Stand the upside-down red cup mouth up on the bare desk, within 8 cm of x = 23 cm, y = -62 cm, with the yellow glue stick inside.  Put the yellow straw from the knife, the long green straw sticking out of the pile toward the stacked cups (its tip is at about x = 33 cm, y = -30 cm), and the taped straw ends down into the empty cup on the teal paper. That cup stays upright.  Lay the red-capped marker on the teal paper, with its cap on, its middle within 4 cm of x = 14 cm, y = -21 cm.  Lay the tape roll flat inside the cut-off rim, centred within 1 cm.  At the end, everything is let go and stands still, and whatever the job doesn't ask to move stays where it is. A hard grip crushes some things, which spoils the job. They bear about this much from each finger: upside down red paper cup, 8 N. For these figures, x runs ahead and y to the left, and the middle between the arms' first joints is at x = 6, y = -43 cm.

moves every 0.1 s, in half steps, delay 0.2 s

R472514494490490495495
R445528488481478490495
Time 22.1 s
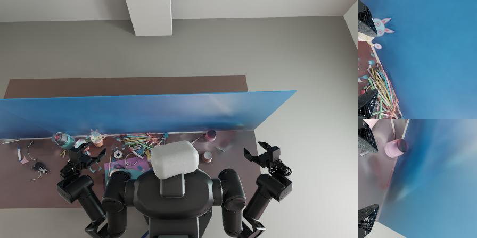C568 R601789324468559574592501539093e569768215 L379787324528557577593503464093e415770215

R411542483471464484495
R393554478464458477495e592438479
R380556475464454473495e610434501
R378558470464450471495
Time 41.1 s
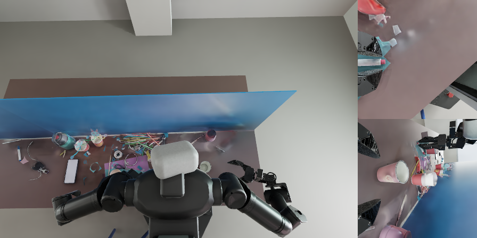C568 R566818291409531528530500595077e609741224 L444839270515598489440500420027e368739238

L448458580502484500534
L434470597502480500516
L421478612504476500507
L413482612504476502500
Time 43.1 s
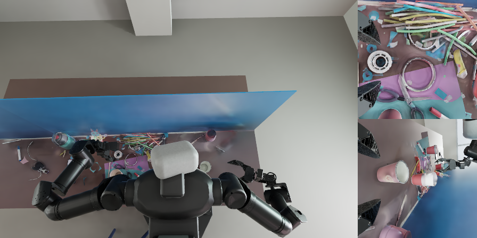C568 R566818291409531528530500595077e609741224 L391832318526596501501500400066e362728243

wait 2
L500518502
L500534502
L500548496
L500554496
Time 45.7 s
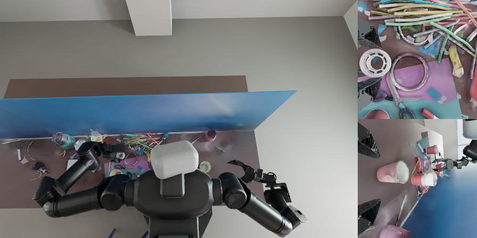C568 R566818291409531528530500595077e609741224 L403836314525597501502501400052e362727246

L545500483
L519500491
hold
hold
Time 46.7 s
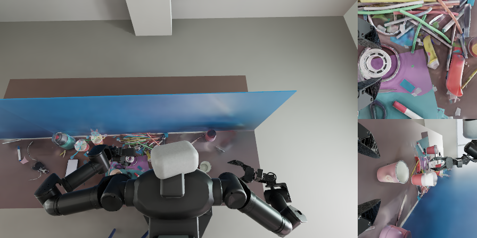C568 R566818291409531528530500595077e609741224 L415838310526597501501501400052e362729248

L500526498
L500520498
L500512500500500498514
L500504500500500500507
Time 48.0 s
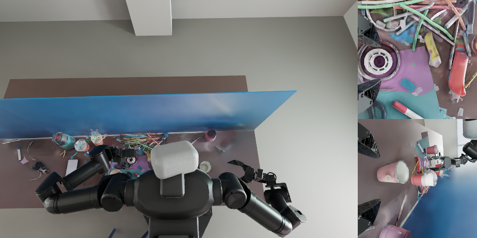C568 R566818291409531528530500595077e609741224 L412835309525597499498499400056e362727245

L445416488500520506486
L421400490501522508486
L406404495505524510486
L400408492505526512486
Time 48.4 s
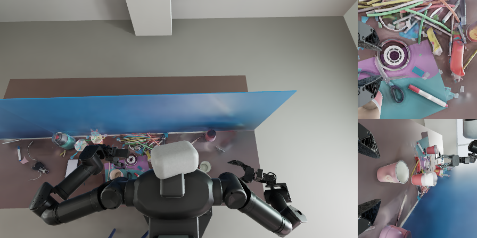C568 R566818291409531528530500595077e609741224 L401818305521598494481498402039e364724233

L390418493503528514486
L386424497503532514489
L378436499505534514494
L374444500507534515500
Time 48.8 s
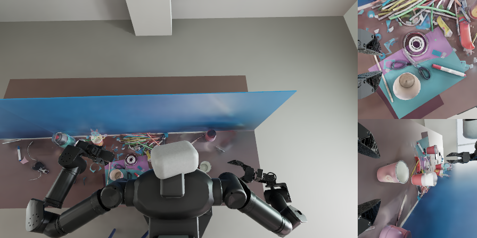C568 R566818291409531528530500595077e609741224 L383804303512599491461496408025e366722226

L369460502505534514500
L369472508505536514500e481470535
L367492512507538515500e480474547
L367506512507538513500
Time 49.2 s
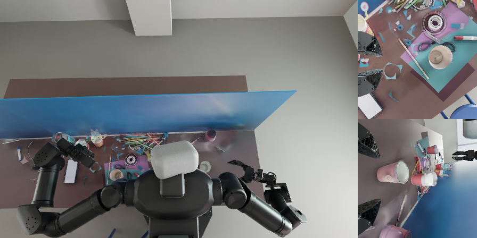C568 R566818291409531528530500595077e609741224 L358795303500600494437495423023e364720229

L374524516507536511500
L378536523509534511500
L390550524509534509500
L394558528510534507500
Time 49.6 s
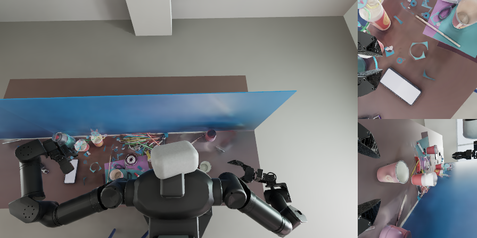C568 R566818291409531528530500595077e609741224 L329802305488599502417491445023e361718240

L391574532510536507500e492480546
L381590533509540509500e492470554
L377606531507544509500e492472572
L386618521503546508500e496478600
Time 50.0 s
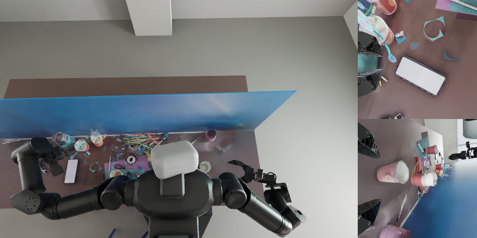C568 R566818291409531528530500595077e609741224 L314811312485598511410492456023e360718249

L409604503497536508500e504488609
L427584486493524508500e512506609
L461544481494512506500
L478510478494504506500
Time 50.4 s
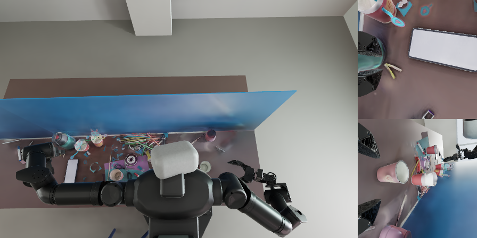C568 R566818291409531528530500595077e609741224 L298831319487597521403492478023e360715263

L496500496
hold
hold
hold
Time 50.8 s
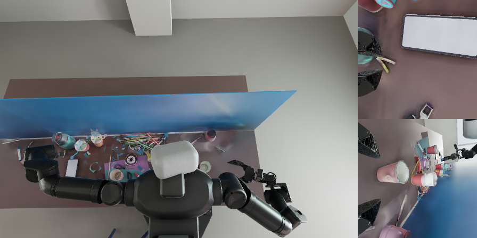C568 R566818291409531528530500595077e609741224 L295832316485597518403489480023e361717270

L496518500
L494536500
L493550491
L493558489494502502500
L495546488494502502493
L495530488496502504493
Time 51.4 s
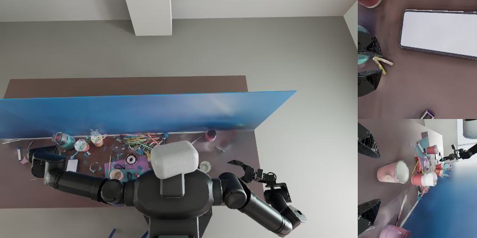C568 R566818291409531528530500595077e609741224 L295840318486597520403490479023e363722276

L496514496500502502487
L502506502500502500489
L502504502500500500492
L502502502
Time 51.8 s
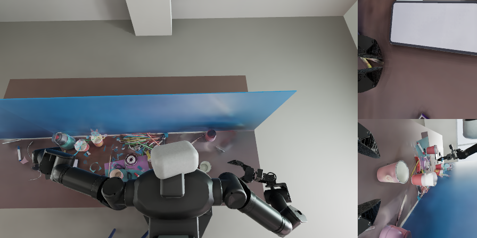C568 R566818291409531528530500595077e609741224 L294844316485597519403488480007e365727279

L502502500
hold
L504502500
L504502500500500500506
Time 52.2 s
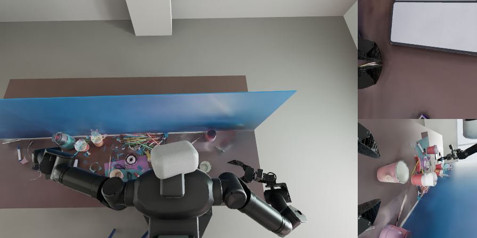C568 R566818291409531528530500595077e609741224 L294844316484597519403488480006e366728279

L504502500
L504502500
hold
hold
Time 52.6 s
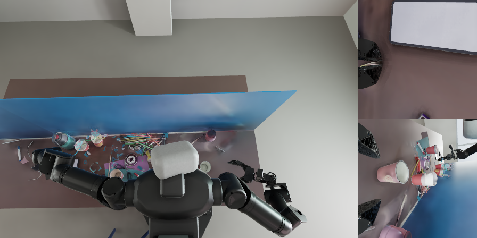C568 R566818291409531528530500595077e609741224 L294844316485597518403488480005e364725277

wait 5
L502488500
L504474500
L507448492496494500500
L517430483494488498500
L544418481494480494500
L564416475491474491500
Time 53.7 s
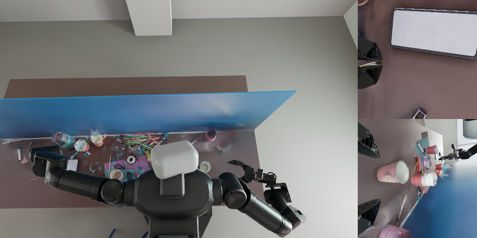C568 R566818291409531528530500595077e609741224 L296836312484598512403487478005e362719271

L583416484491472487500
L585418485491472487500
L586424473487472487500
L587430467483470487500
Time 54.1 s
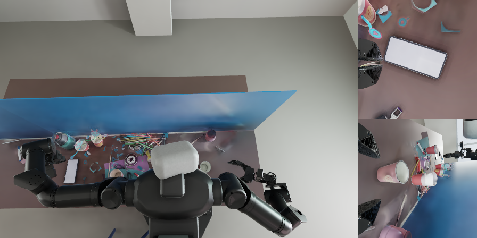C568 R566818291409531528530500595077e609741224 L315818301492600494410490458005e359715257

L587438463481470484500
L590442455479468482500
L602446446476466478500
L617444435472462474500
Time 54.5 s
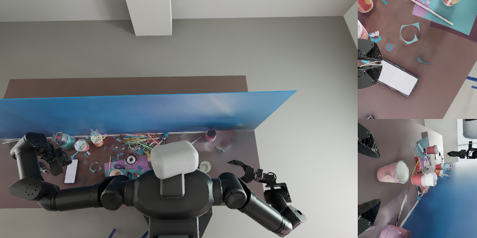C568 R566818291409531528530500595077e609741224 L332807297504599484417494445005e359715253

L634446428466458469500e503480434
L653448422461456465500e506474428
L662460422459460461500e505472436
L658476430463466459500e506476450
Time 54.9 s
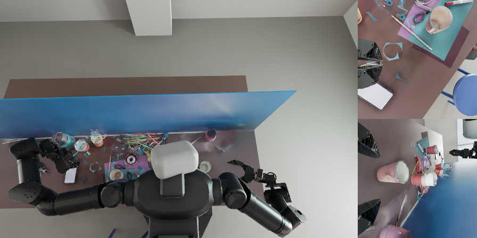C568 R566818291409531528530500595077e609741224 L350802292521595476428498431005e359714248

L628506452472478468500
L615520471478480472500
L612532479480484472500
L608542484482486473500
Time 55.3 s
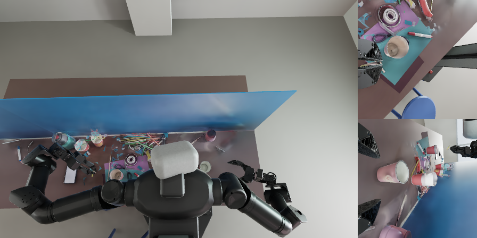C568 R566818291409531528530500595077e609741224 L380800283551579465444500417005e360712242

L587542487486490477500
L567536487487494483500
L531520490491496491500
L505510492
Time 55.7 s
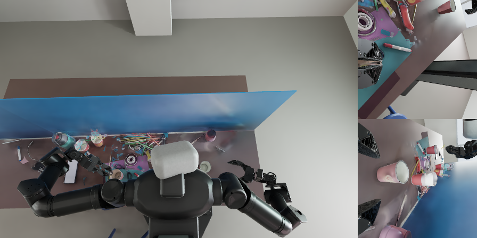C568 R566818291409531528530500595077e609741224 L399807282566565464451502413005e359713247

L494504496
L494502498
L494502498
L494502498
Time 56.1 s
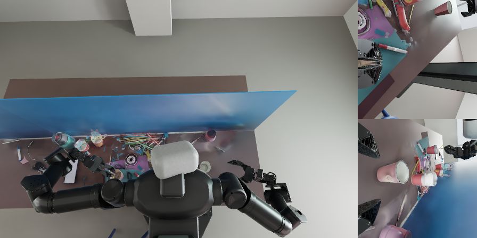C568 R566818291409531528530500595077e609741224 L401808281567564463451501413005e359714250

L498502498
hold
hold
hold
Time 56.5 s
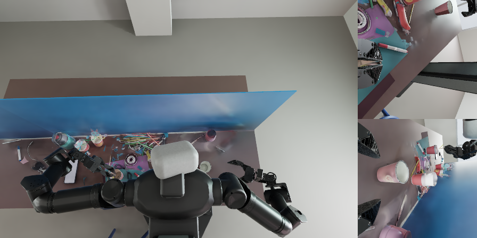C568 R566818291409531528530500595077e609741224 L400808281567564463451500413005e359715252

hold
L498520506
L497538510
L498554506
L496562502
L494550496
L495536492
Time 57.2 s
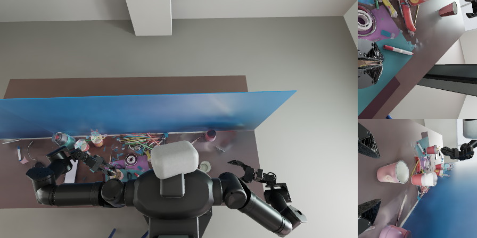C568 R566818291409531528530500595077e609741224 L400819284568564464452501412005e360718261

L498518494500502500514
L500506496500502500511
L500500498500500500507
hold
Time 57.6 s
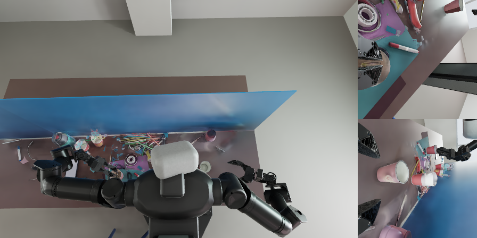C568 R566818291409531528530500595077e609741224 L399823283567564463451501413014e361720266

hold
hold
L504480500500502502500
L508462503
L532456523511510509525
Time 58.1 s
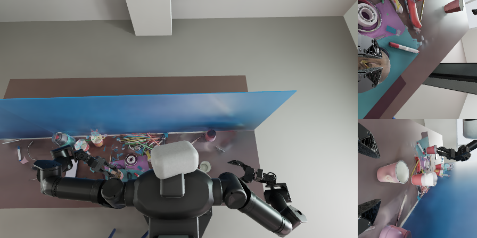C568 R566818291409531528530500595077e609741224 L399822282565565461450498413015e360719263

L548460532517518517525
L576470552527528520518
L586492557530536528506
L596502558534540529500
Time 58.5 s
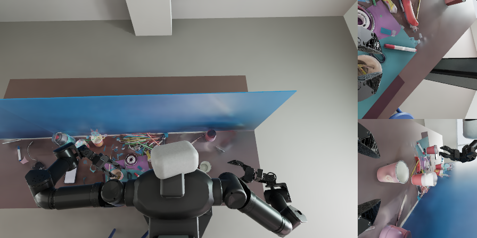C568 R566818291409531528530500595077e609741224 L406817286551576460440498420038e359715255

L596510556536542527500
L598520552536542525500
L598528550536542523500
L597536542535542519500
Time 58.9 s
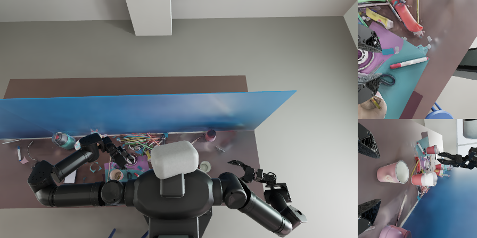C568 R566818291409531528530500595077e609741224 L423820299521594473421500439039e361716265

L595544537535542517500
L580542524529534514500
L565536513521528510500
L536522501510514505500
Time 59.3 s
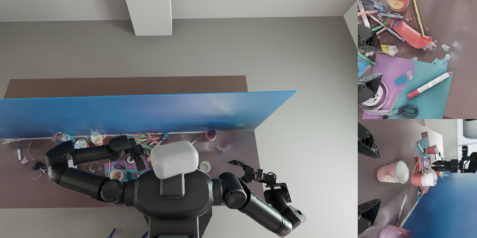C568 R566818291409531528530500595077e609741224 L440828310502600496407501463039e366720285

L513508493
L500502496
Le504494506
Le504494506
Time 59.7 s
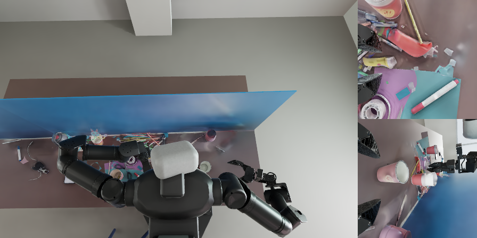C568 R566818291409531528530500595077e609741224 L444831311500600500405500468039e371723293

hold
hold
hold
hold
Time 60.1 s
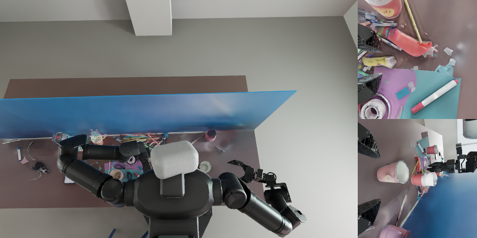C568 R566818291409531528530500595077e609741224 L444831310500600500405500468039e372723294

L502516500
L502534498
L498552498500502502500
L496558498
L494546498
L494532498
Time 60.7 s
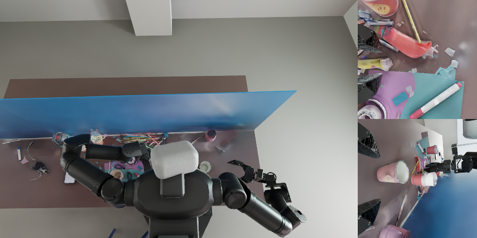C568 R566818291409531528530500595077e609741224 L445841310500600500405501469039e374726296

L496516500500500500493
L496506502500500500493
L498502502500500500486
L496502502500500500486
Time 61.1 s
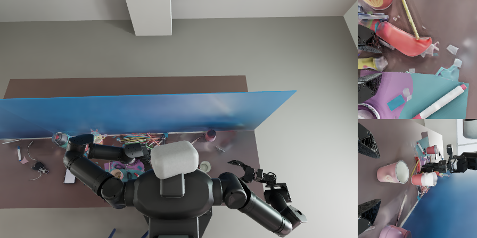C568 R566818291409531528530500595077e609741224 L445844310501600500405501470034e376728297

L496502502500500500486
L496502502500500502486
L496502502500498502493
L496502502500498502493
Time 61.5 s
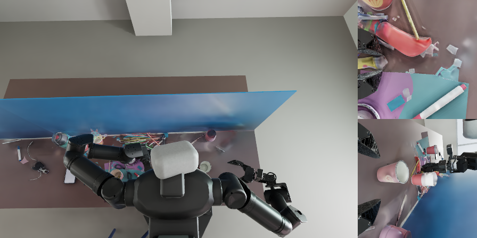C568 R566818291409531528530500595077e609741224 L445844310501600500405501470029e376728298

L496502502500500500493
hold
hold
hold
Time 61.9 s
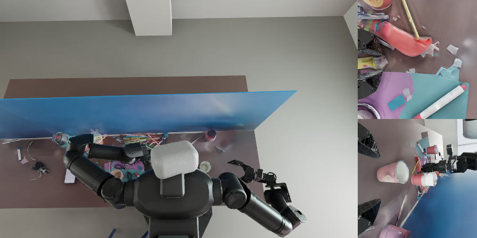C568 R566818291409531528530500595077e609741224 L445844310501600500405501470029e376728298

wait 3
L498486500500500502504
L498470500
L518440497496498496500
L532416496492496493500
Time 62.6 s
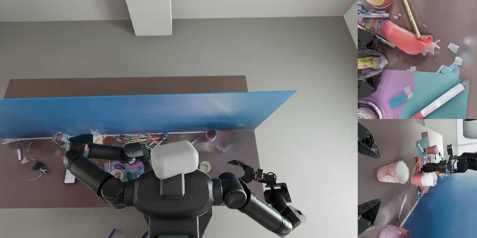C568 R566818291409531528530500595077e609741224 L444840309499600499405499469029e375726297

L556398498488494493500
L573390496485492491500
L587390497485492489500
L591392493483492487500
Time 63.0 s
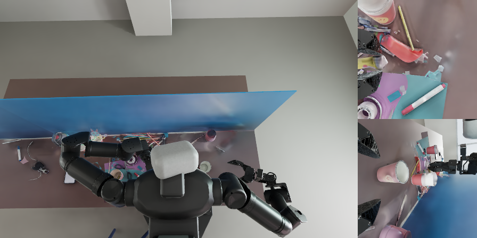C568 R566818291409531528530500595077e609741224 L453823307503599488407498463029e375722299

L599398492481492484500
L603404492479490486500
L609414488477488484500
L615422489477486482500
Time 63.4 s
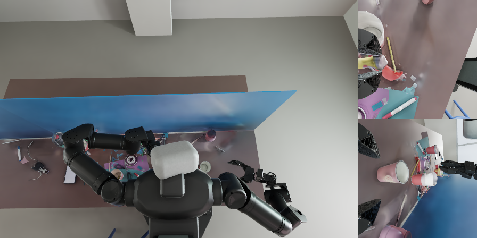C568 R566818291409531528530500595077e609741224 L471803303512595472410498456029e381719307

L620438485473486480500
L626448484472486478500
L628470482472484478500
L632484478472484478500
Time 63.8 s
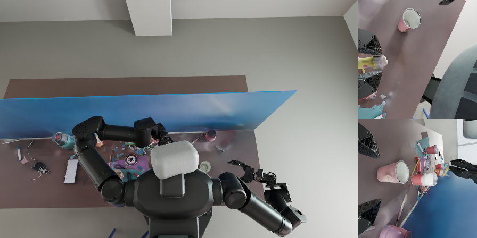C568 R566818291409531528530500595077e609741224 L495790299529585455416499446029e393724315

L628508474470484478500
L626524476470484476500
L616544473472484476500e559578491
L612556475474484476500e560580481
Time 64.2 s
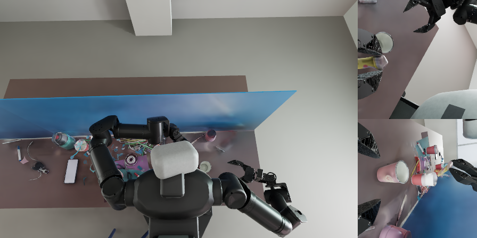C568 R566818291409531528530500595077e609741224 L521791295547568444423500436029e406736318

L584558476477490482500
L566552479483492487500
L537528491492494493500
L511508493
